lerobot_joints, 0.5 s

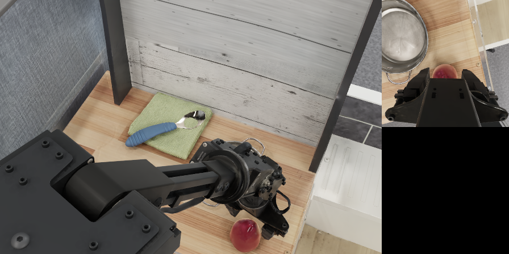R joints -18 6 39 3 32 -5, 265 -85 49, 17 -6 -98, -28 -96 1, 42. Camera -20 -119 625, 55 24 -80, 40 -92 0
{"j1.pos": -17.5, "j2.pos": 6.4, "j3.pos": 39.5, "j4.pos": 2.7, "j5.pos": 32.1, "j6.pos": -4.5, "grip.pos": 83}

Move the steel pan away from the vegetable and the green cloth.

{"j1.pos": -16.3, "j2.pos": 14.0, "j3.pos": 23.2, "j4.pos": 5.8, "j5.pos": 46.6, "j6.pos": -16.4, "grip.pos": 63}
